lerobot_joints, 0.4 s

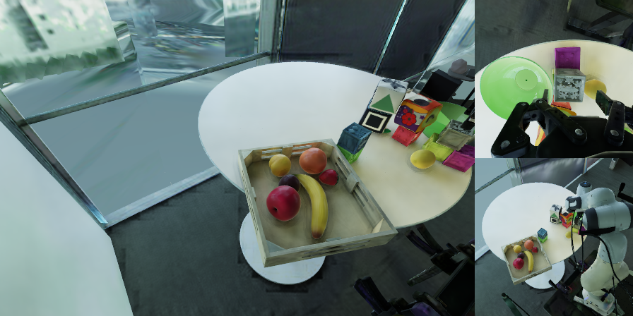R joints -25 9 -14 -131 3 139 -57, 406 -329 133, -1 1 -100, -28 96 2, 79. Camera 315 453 503, 59 -37 -72, -53 -85 0
{"j1.pos": -25.3, "j2.pos": 9.1, "j3.pos": -14.2, "j4.pos": -131.2, "j5.pos": 3.3, "j6.pos": 139.1, "j7.pos": -56.7, "grip.pos": 90}

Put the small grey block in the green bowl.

{"j1.pos": -25.5, "j2.pos": 12.1, "j3.pos": -13.8, "j4.pos": -132.7, "j5.pos": 4.3, "j6.pos": 144.3, "j7.pos": -57.5, "grip.pos": 91}
